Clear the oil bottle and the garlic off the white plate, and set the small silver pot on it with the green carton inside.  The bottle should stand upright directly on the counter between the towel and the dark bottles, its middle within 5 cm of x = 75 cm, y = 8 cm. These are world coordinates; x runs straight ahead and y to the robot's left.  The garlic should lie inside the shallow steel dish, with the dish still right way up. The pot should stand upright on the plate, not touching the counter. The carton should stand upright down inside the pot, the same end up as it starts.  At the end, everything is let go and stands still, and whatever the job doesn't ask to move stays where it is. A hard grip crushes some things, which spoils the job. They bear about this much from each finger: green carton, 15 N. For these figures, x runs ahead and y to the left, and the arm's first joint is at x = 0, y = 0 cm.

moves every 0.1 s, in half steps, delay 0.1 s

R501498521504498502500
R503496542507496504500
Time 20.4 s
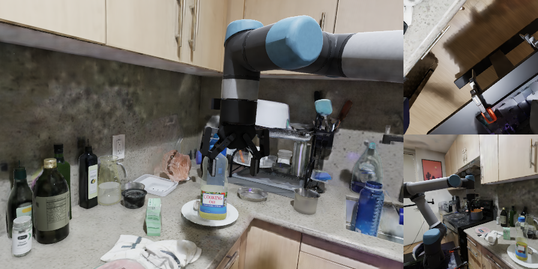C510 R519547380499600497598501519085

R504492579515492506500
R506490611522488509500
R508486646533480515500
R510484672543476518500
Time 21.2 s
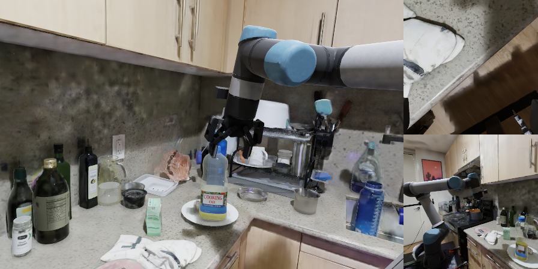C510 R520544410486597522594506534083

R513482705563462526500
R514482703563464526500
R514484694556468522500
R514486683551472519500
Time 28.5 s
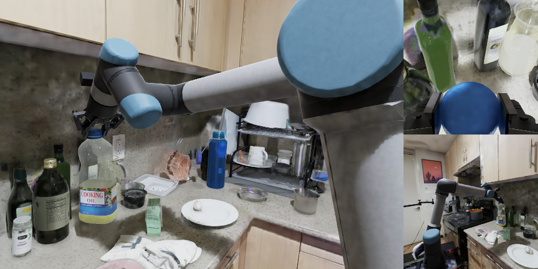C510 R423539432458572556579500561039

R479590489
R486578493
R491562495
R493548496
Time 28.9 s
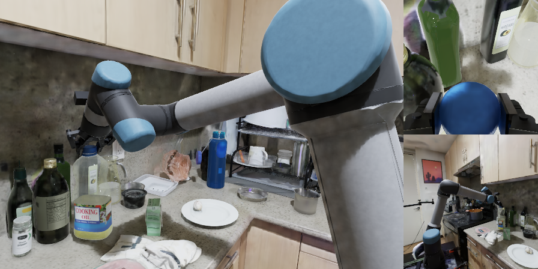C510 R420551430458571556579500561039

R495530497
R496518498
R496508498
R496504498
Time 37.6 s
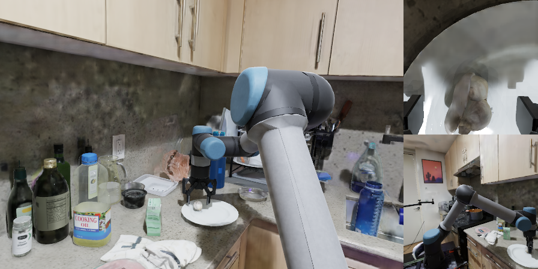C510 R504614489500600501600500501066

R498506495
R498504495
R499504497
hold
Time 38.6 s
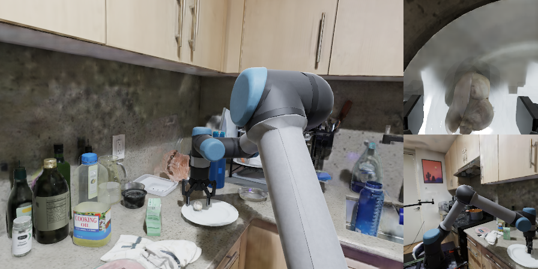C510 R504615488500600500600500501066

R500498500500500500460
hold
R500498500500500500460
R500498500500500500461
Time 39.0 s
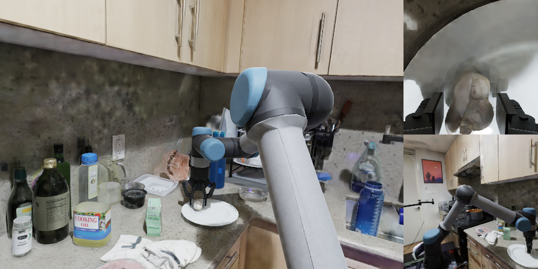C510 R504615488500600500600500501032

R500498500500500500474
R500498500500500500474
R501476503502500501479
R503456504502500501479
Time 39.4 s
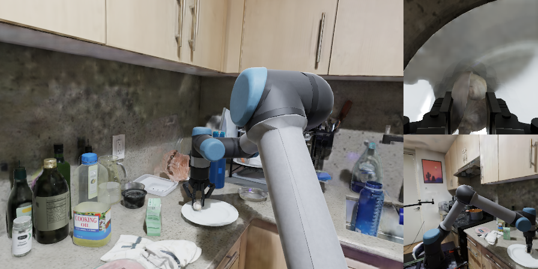C510 R504615488500600500600500501022

R523426516502500501479
R543402531
R582412558
R616430580500498500490
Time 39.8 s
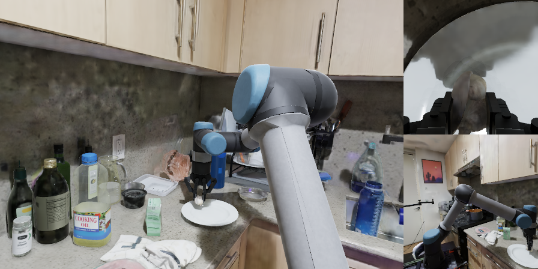C510 R506608489500600500600500501022

R643452599
R660470610500496500490
R670486615500494500490
R675494618
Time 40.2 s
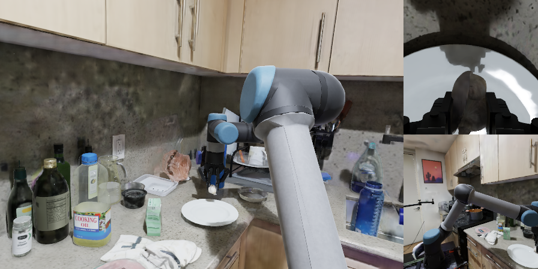C510 R521601500500600500600500502022

R677498619500494500490
R677500619
R669502612500496500490
R662504609
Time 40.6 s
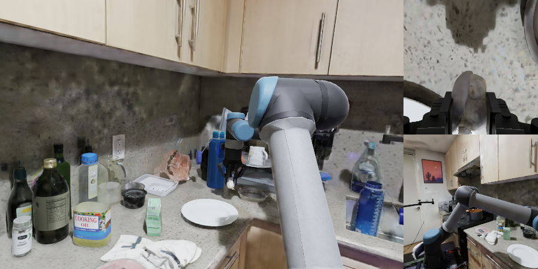C510 R541601514500600500600500505022

R645506595500496500490
R628510584
R603516567
R582522551
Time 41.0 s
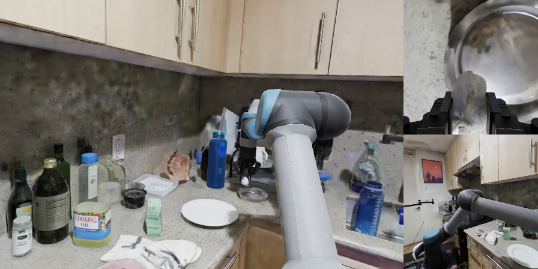C510 R559601526500600500600500506022

R554520535
R536516521
R520510513
R512506506
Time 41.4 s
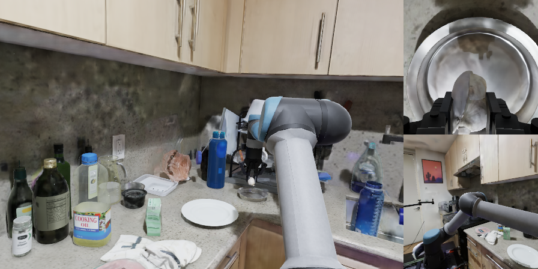C510 R566603531500600500600500507022

R507504504
R506504501
R504504500
R504504500
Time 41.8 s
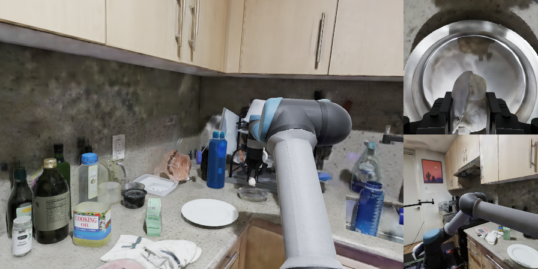C510 R567603531500600500600500507022

hold
hold
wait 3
R499516493
R501532489
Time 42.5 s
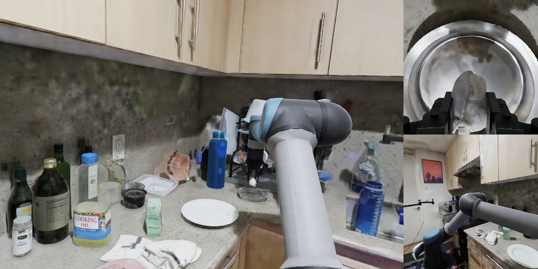C510 R567604532500600500600500506022

R502548488
R502558488
R503554490
R502548492
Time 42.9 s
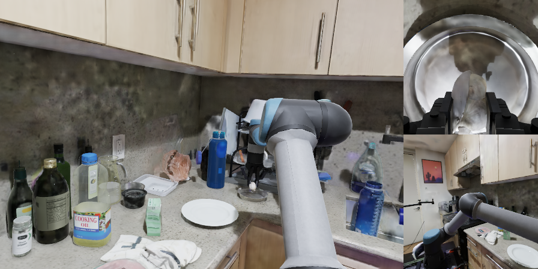C510 R568609530500600500600500507022

R500534496
R499522497
R501512498
R501506498
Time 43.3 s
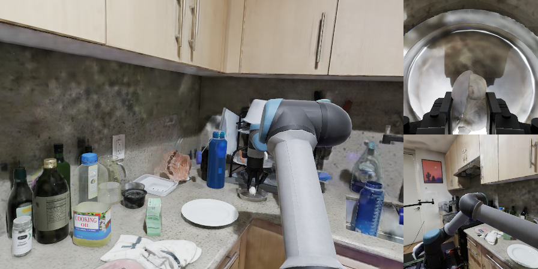C510 R568613530500600500600500507022

hold
hold
hold
R500498500500500500533
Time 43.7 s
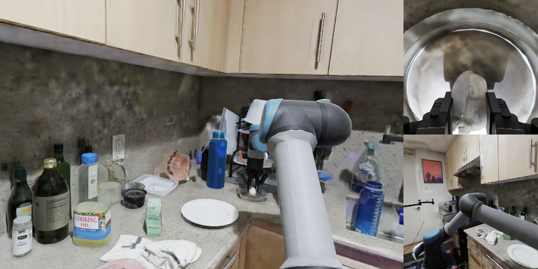C510 R568614529500600500600500507022

R500498500500500500533
R499498502500500500533
R499498502500500500533
R499498502500500500525
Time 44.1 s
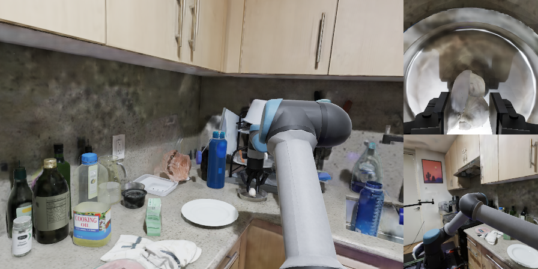C510 R568614529500600500600500507036

R499498502500500500511
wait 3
R500478500
R500456500
R508416493
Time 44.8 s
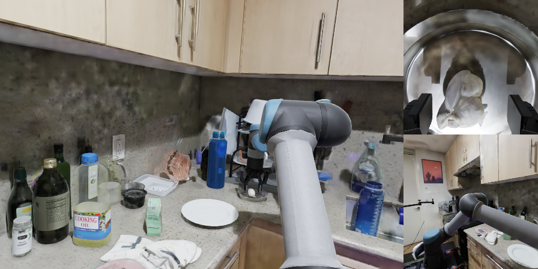C510 R568614530500600500600500507054

R515380488
R552366461502498496500
R584364438503496495500
R618394410503494490491
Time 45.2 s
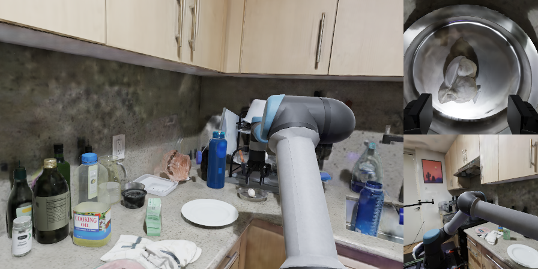C510 R570603528500600499600500507054

R644428392504492488491
R653456383502492488488
R654476381502492488490
R639486392501492489494
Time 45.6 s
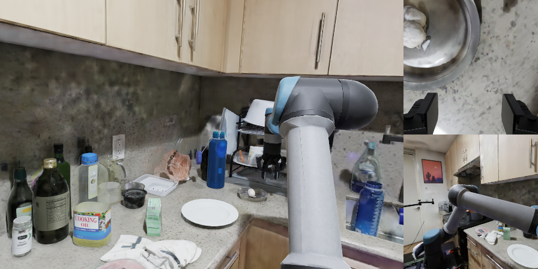C510 R586593516505600500599495510046

R626490401502494492495
R602492420501496494500
R583494435
R555494454
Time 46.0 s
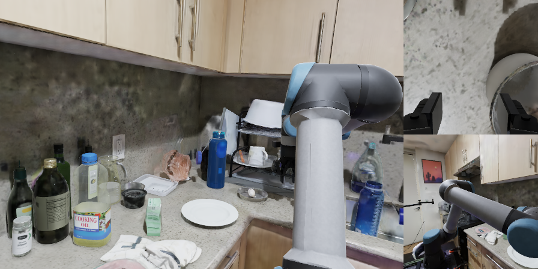C510 R601592505508600501599492512041

R535494471
R520494483
R510494489
R505494494
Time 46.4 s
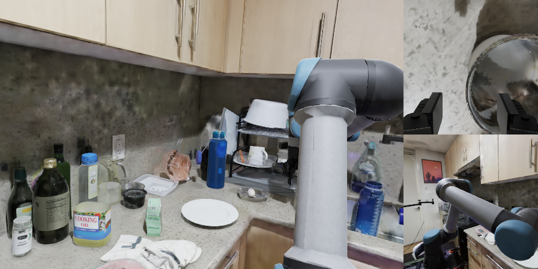C510 R606592501509600501599491513040

R503494495
R502494496
R501496498
hold
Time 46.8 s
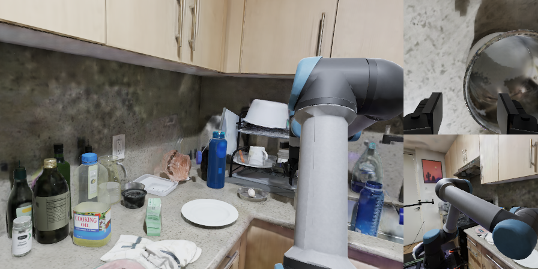C510 R607592500509600501599491513040

hold
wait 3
R501524503500500500490
R503546504500500500490
R503572504500500500490
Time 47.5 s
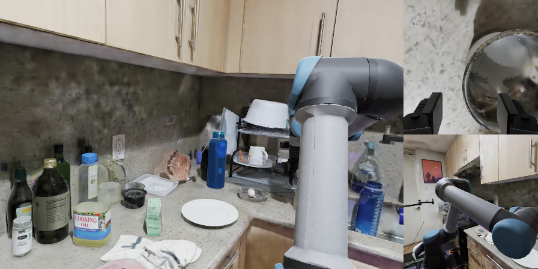C510 R607592500509600501599491513040

R503592504
R502590501
R500582500
R500560500
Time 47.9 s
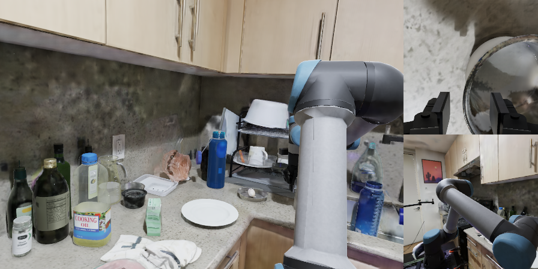C510 R607600501509600502599491513030

R501540498
R501526498
R501516498
R501512498
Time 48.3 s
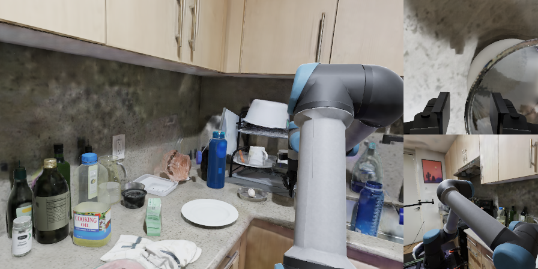C510 R607605501509600502599490513030

R501510498
R498510499
R498506499
R500504500
